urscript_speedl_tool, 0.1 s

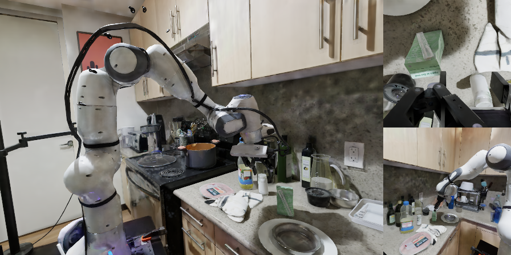R 281 295 771, 28 94 21, -76 8 65, 60. Camera 411, -1 11 99, 100 6 0

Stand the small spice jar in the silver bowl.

speedl(in_tool([-0.138, 0.047, 0.018, -0.22, -0.01, -0.33]), a=5)
rq_move(58)
